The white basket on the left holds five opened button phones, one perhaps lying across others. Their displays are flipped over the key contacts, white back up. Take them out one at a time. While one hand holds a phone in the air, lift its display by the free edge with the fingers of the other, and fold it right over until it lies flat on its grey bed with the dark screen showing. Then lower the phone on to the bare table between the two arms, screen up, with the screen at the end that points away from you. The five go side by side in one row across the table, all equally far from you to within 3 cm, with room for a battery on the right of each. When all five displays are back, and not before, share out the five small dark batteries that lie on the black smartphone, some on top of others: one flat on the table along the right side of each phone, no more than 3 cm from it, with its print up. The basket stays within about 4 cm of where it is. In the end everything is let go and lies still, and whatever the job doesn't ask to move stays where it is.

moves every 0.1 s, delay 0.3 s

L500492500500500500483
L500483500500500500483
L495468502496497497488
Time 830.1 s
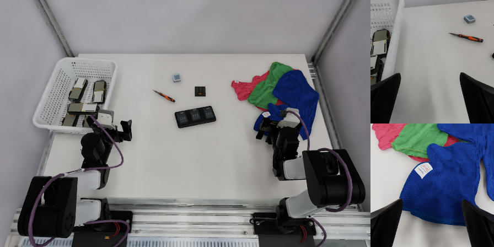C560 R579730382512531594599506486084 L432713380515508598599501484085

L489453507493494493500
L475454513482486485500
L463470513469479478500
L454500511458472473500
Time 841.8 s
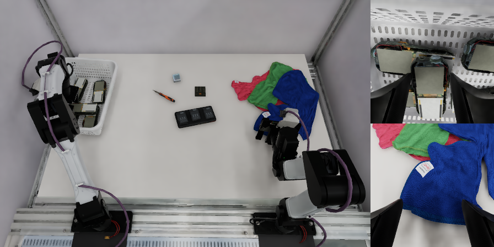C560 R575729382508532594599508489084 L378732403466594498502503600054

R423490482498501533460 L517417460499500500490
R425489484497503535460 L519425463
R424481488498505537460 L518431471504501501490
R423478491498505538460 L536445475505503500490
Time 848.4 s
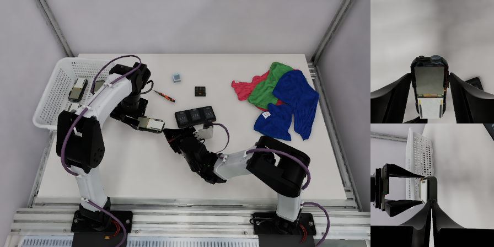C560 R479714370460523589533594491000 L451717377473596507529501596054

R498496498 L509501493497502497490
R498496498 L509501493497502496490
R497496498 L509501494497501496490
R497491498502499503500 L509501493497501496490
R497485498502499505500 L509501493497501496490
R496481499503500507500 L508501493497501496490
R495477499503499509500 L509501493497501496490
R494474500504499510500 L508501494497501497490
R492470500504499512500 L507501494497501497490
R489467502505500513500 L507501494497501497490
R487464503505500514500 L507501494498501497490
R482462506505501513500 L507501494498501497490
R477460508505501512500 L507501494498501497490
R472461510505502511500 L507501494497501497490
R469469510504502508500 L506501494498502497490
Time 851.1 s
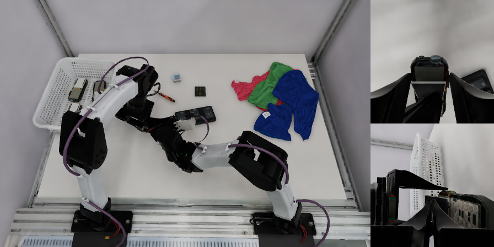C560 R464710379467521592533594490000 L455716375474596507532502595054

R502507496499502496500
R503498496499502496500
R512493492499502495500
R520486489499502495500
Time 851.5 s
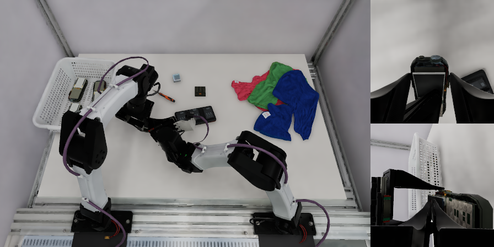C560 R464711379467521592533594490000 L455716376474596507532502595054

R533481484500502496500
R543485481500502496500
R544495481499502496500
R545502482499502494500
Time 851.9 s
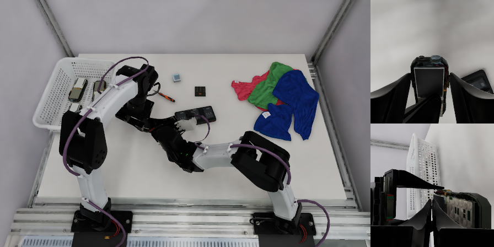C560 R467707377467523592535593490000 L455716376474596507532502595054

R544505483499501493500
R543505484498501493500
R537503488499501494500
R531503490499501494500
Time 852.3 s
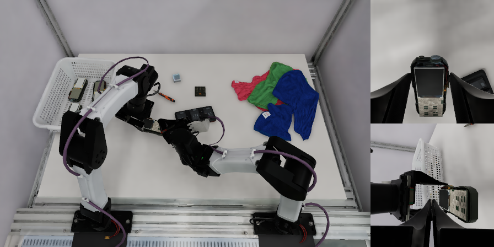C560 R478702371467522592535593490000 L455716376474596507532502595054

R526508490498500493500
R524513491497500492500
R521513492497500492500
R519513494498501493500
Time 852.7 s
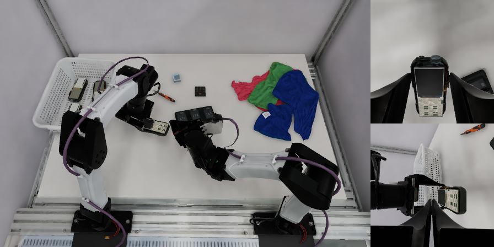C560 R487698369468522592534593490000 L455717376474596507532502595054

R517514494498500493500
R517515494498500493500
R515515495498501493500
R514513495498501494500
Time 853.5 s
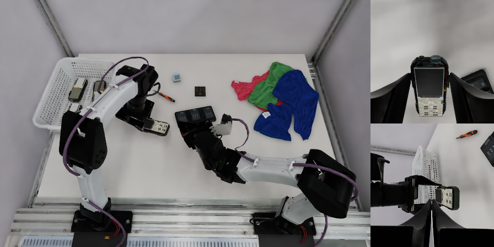C560 R493696367468523592536593489000 L455717375475596507532502595054

R509517498498501494500
R509516498498500494500
R509516498498501494500
R507513498499500495500
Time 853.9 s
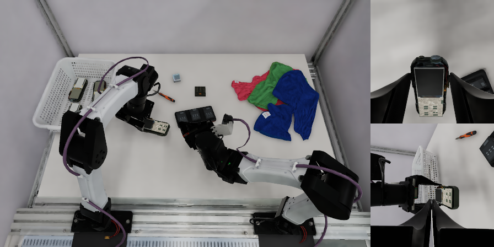C560 R494696366468523592536593489000 L455717375475596507532502595054

R504507499499500497500
R502502499
hold
hold
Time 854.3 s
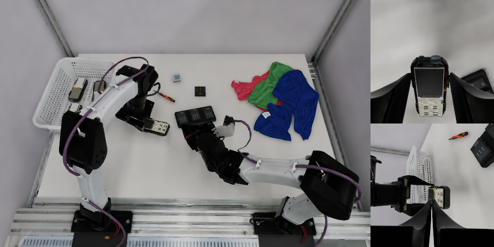C560 R496700366470526592541590488000 L455717375475596507532502595054

hold
hold
hold
R504499499 L497502497501505499490
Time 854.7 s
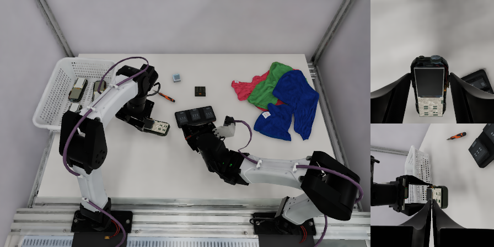C560 R496700365470526592541590488000 L455717375475596507532502595054

R509497497 L495503494502511498490
R509497497 L490506488505524496490
R506499498 L487501487509535493490
L485498487514543492490
R500505500 L487497492517548492490
R500505500 L489500495519550496490
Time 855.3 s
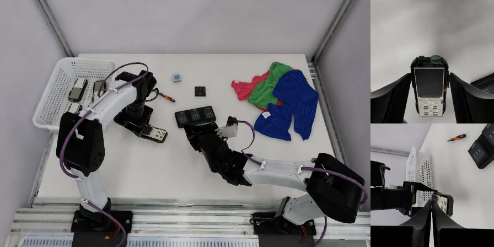C560 R498698365470525592540591488000 L451722369477597507545505589054

R500505500 L490503496521552498490
R500505500 L490504498523552502490
R499505499 L489502499525552504490
R499504499 L489500502527550507490
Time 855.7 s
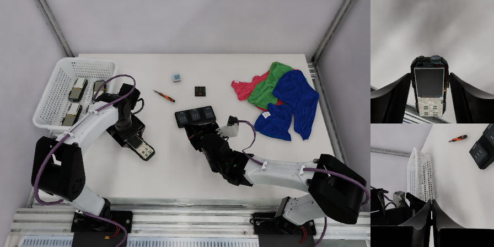C560 R498698365470525592540591488000 L444724359489597523577494564054

R499503500 L490500503527549509490
R499503500 L493505507520539509490
R499502500 L497509512512530508490
R499502500 L501513517504519506490
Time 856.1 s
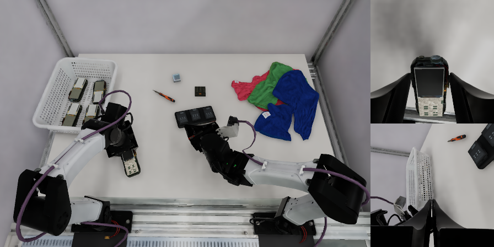C560 R498698365470526592540591488000 L438728352500591541597489523054

R499502500 L502517517498512504490
R499502500 L501516514496507504490
L500511512497504503490
L499504512499503503490
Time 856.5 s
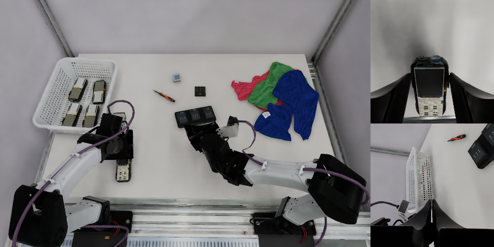C560 R498699365470526592541591488000 L436733351504591542600496501054

L499500513500502503490
L498500513500502503490
L496499513499501504490
L496498513500501504490
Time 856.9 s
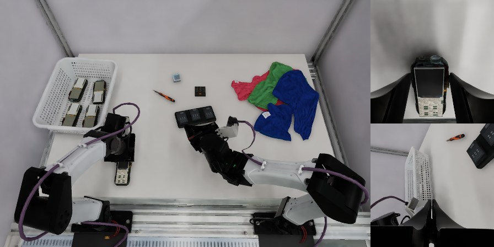C560 R498699365470526592541590487000 L436738349502594533600499499054

L496498512501501504490
L496498511502501503490
L497497511502501503490
L497497510502501503521
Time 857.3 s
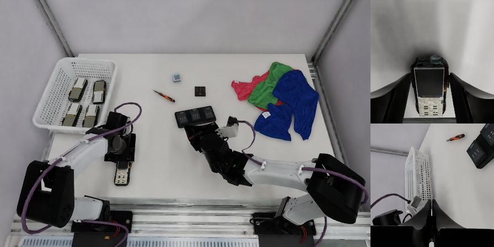C560 R498699365470526592541590487000 L435739350500595531600500499054

L497496510502501503521
L497492511502501503518
L499486511503501501500
L500466512503501501500
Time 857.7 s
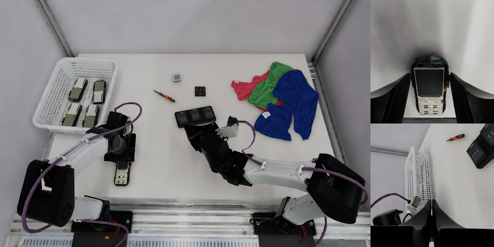C560 R498699365470526592541590487000 L435739349499595530600501499073

L500449511503501500500
L495432516504501500500
L489423517504501500500
L477422520
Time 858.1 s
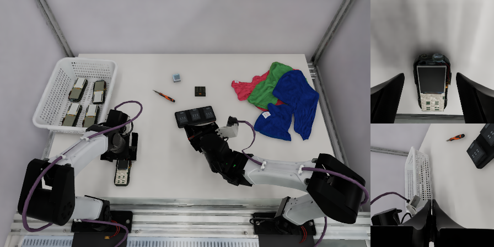C560 R498699365470526592541590487000 L435734350498596528600503499074

L470422521
L460436529497502499500
L455452536495504499500
L449476542495505498500
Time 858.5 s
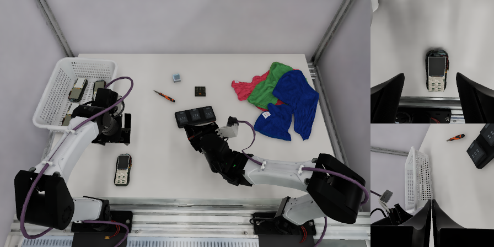C560 R498699365470526592541590487000 L429709359497593536600503502074

L447489548496507497500
L447501553500507497500
L447506557502508497500
L462512546504507498500
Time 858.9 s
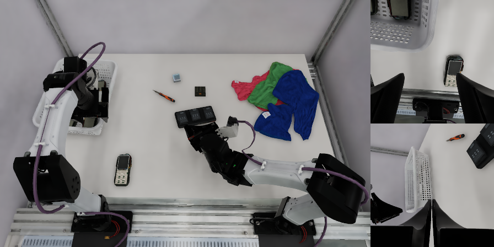C560 R498699365470526592541590487000 L411698372495595531600503506074

L475514536505507498500
L492525521505507499500
L499534518507506499500
L502549515506505499500
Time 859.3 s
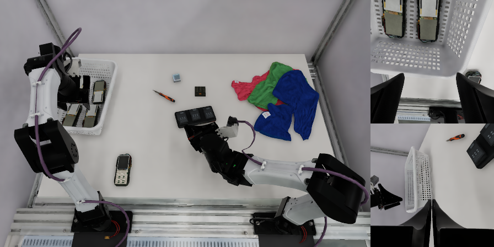C560 R498699365470526592541590487000 L395703384497596528600501505074

L502554513506504499500
L501540518509503500500
L500528521510503500500
L499515522510502500500
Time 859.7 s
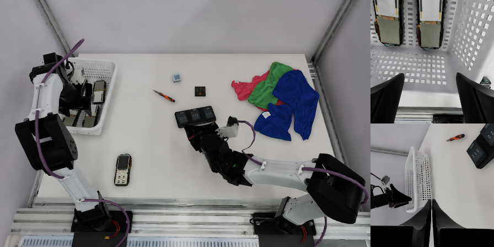C560 R498699365470526592541590487000 L395717383500597525600500502074

L500508519508502500500
L501505515506502499500
L502505511505502499500
L503506509503502498500
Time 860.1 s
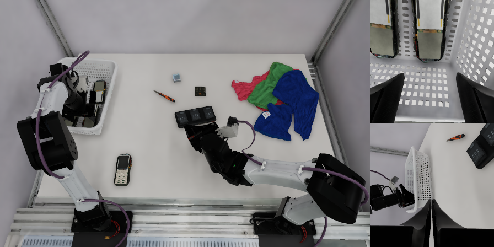C560 R498699365470526592541590487000 L395724386498595530600501502074

L503506508503502498500
L503504508503503498500
L503504507503502499500
L502503504
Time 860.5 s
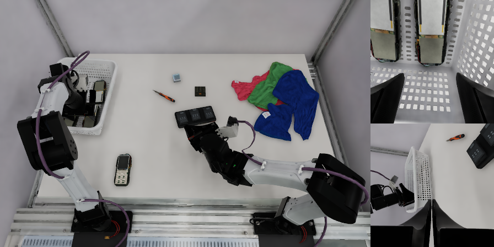C560 R498699365470526592541590487000 L395724387498595532600501502074

L502502502
hold
hold
hold
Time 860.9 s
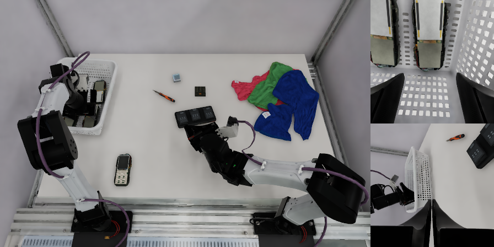C560 R498699365470526592541590487000 L395725388500594534600500501074

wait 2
L499507499501500500500
L499515499503501500500
L499523499504501500500
L499523502505501500500
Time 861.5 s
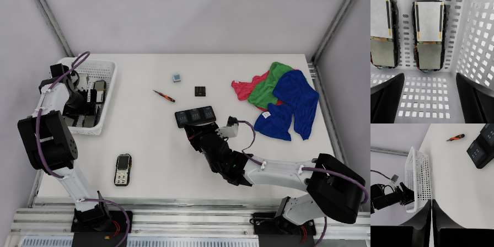C560 R498699365470526592541590487000 L395725389500594535600500500074

L497515507506500501500
L496510510507500501500
L496509509505500501500
L497510506504500500500
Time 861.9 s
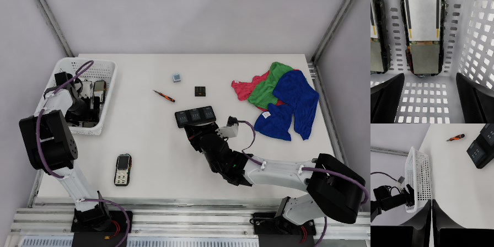C560 R498699365470526592541590487000 L396734386501594534600499499074

L497510504
L497510503
L497509503
L498507502
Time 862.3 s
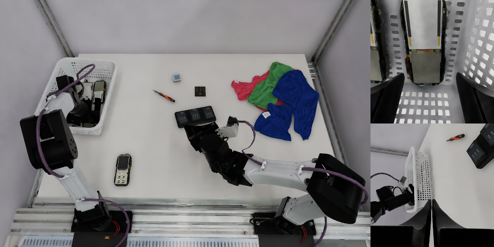C560 R498699365470526592541590487000 L396737388501593538600500498074

L498506502
L498506501
L498505501
L499504500
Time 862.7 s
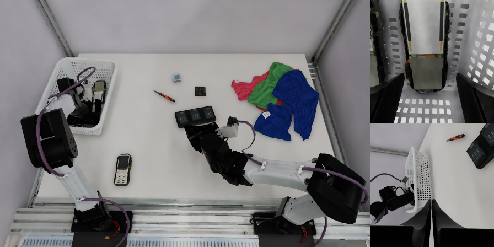C560 R498699365470526592541590487000 L396739388501592539600500499074

L499503500
L499503499
L499503500
L499503499
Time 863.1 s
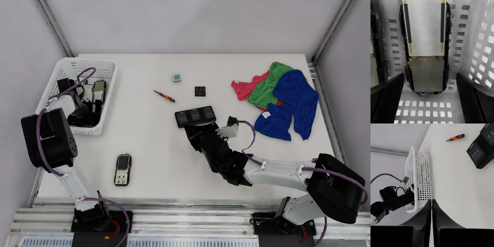C560 R498699365470526592541590487000 L396740388501592539600500498074

L499503500
L499503500
L499503499499499500466
L499503499499499500466
L499503499499499501475
L499503498499499501487
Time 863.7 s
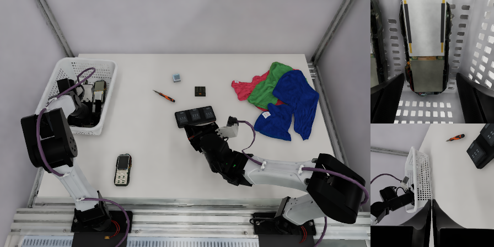C560 R498699365470526592541590487000 L396740389501592540600499498066

L499503498499499501487
L499503498499499501487
L499503498
L499503498
L499503498
L499503498
L499501498
L499498498
L500481498
L500464498499500500490
L500439498
L500416500
L499395504504500501490
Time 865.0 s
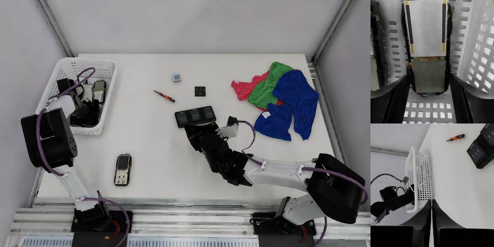C560 R498699365470526592541590487000 L396740388501592539600499498054

L500384501505500502490
L502396495504500501490
L505415488
L524443481498513500490
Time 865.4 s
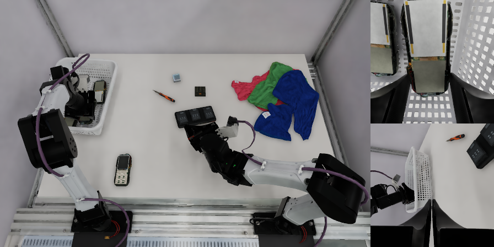C560 R498699365470526592541590487000 L395720392502593538600499499054

L542461478496525500490
L564469479498541500490
L583469482500554499490
R500501502500499500500 L589469485504560497490
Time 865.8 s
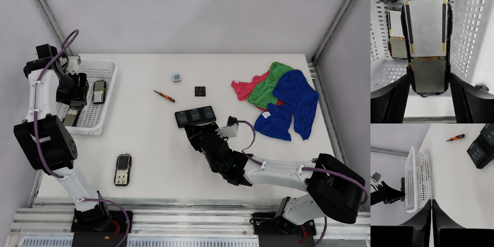C560 R498699365470526592541590487000 L396705391503593536600499493054

R499501503500497501500 L586469484506560496490
R492516515500484505500 L583477484508560494490
R486530527501471509500 L582485484509560493490
R483538529501470508500 L583500484510559491490
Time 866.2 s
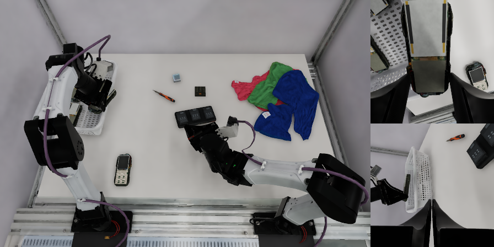C560 R498699365470526592541590487000 L420705388522595523583495444054

R479538517502471505500 L582516482508558490490
R471514501504476505500 L573525482507552490490
R469495497506481506500 L565525489508546489490
R476488502506488505500 L546519496507532490490
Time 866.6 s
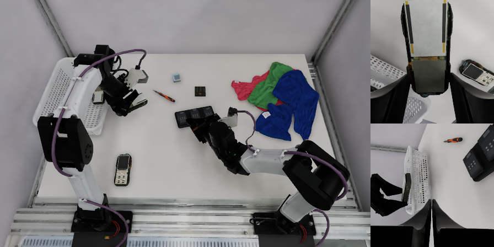C560 R499712379458529586538592488000 L443709385537593509540494409054

R481488507505492504500 L530514499505520492490
R488493505504494503500 L517503500504511493490
R494497502502496501500 L512494500503506494490
R497499499502497501500 L511490498502504495490
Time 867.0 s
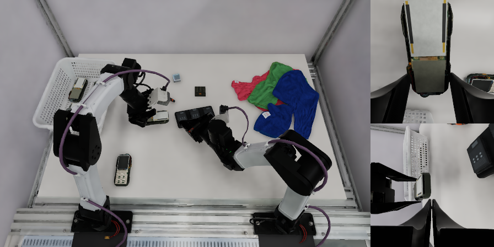C560 R491712379445524580535594495000 L457720383543590498505495400054

R498498499502497501500 L510489496501503495490
R498498499502497500500 L509490495500503496490
R498498499502497500500 L509490494500502496490
R499499499501497500500 L508490494499502496490
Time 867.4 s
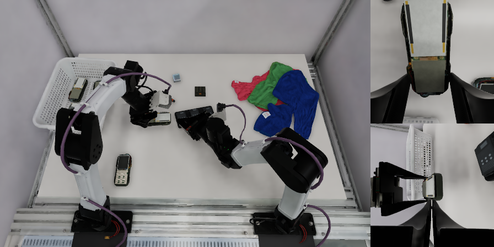C560 R490712379444523579534594496000 L458721384544590499502498400054

L507491495500502497490
L505491496
L502492498
L500492500
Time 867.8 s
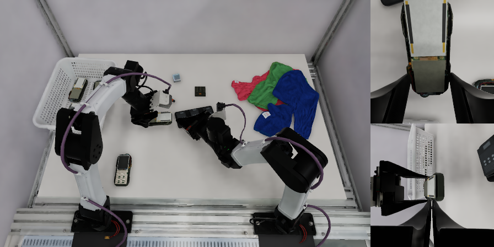C560 R490711379442522579533594498000 L460720384547588498500498400054

L499493501
L499493502
L499493502
L499495503
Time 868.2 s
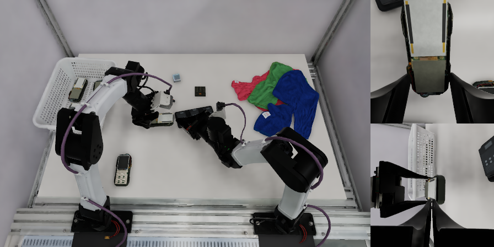C560 R490711379442522578533594499000 L461720383548588496499496400054

L499497503
L499500502
L499500502
L499501502
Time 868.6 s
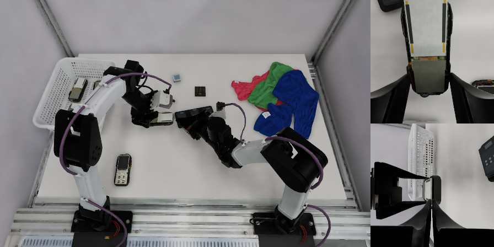C560 R490711379442522578533594499000 L461718383548588498499498400054

L499501502
L499501502
L499501502
L499501501
L499502501
L499502501
L499502501
R500502500 L499502500
R500503500 L499502500
R500503500 L500502500
R500502500
hold
L499502500
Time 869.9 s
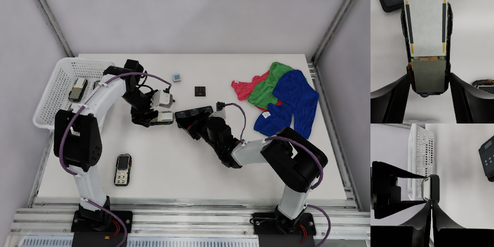C560 R490711379442522578534594498000 L461718383548587498499499400054

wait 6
L507501496499502501490
L515501493499504500490
R500500499 L521501490499506500490
L525501488499508500490
L519501491499506500490
L513501494499503499490
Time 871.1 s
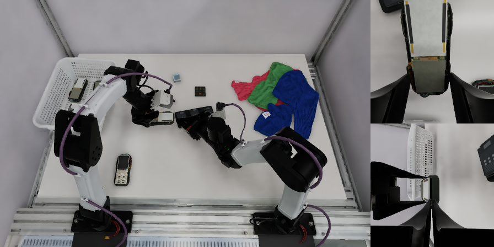C560 R490712379442522578534594499000 L463718382548588497496499400054

R499500498 L511500495498502498490
R499500498 L510500496498502497490
L509500496498502497490
L508501496498501497490
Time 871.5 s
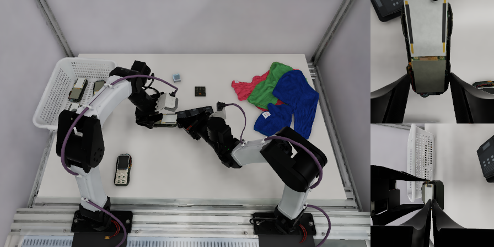C560 R490712379442522579534594498000 L464718381546589497494500400054

R499497499500500502500 L509501496498501497490
R499494500500500504500 L509501496498501497490
R498490500500500506500 L508501496498501497490
R498486500500500508500 L508501496498501497490
R496484500500500509500 L508501496498501497490
R494481500501500510500 L508501496498501498490
R491479501501500509500 L508500496498501498490
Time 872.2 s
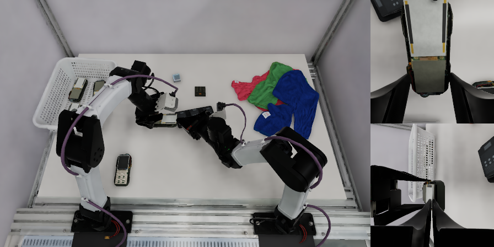C560 R490711379442521579532595498000 L464718381546589497494500400054

R489479502501500508500 L507500496498501498490
R484481502500499505500 L507498497
R479481503501499503500 L506497498
R473483503501500500500 L505496498
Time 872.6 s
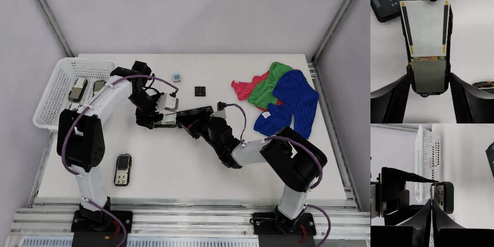C560 R490708380442517579526597498000 L465719381545589496493499400054

R471492502500502497500 L503497499
R472510502497504492500 L500497501
R476523504496506488500 L494498504
R479532506496507485500 L491499506502498502490
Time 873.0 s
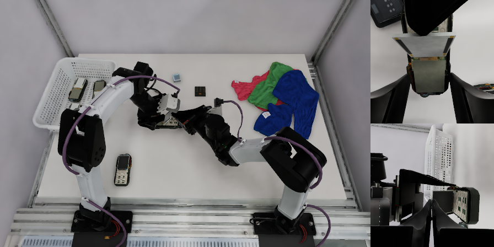C560 R484700380440510579520598503000 L468719380548587493491497400054

R481533507497508484500 L490500505502498503490
R486526508499507486500 L490501503502498503490
R491521508500507488500 L491501503501499503490
R497519507500505491500 L491501503501499503490
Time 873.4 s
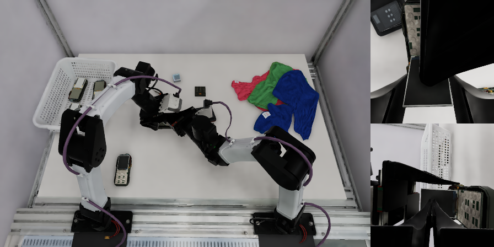C560 R476707380443518580529596499000 L469718380550587493490498400054

R500517506500504494500 L493501502501499503490
R501513505501503495500 L495501501
R502513504500503495500 L497501500
R503512503500503494500
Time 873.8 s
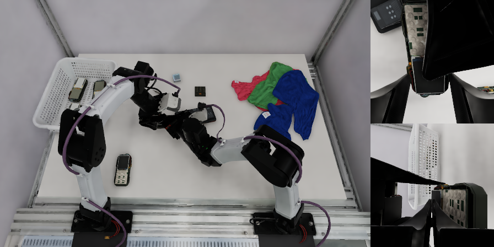C560 R473711381447521582534594498000 L468718380549587494492498400054

R503511503499503493500
R504502503499503493500
R504493502499503494500
R513488501499503493500
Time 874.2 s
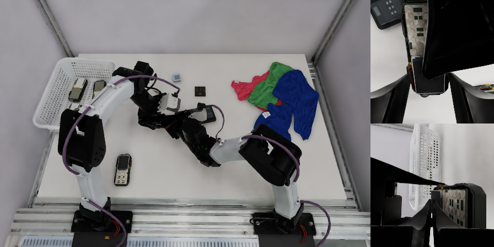C560 R473712381447520582533594499000 L467718381547588495492498400054

R523482499499502492500
R537479498499502493500 L501499498
R546478496500501496500 L501499498
R547481498 L501500498
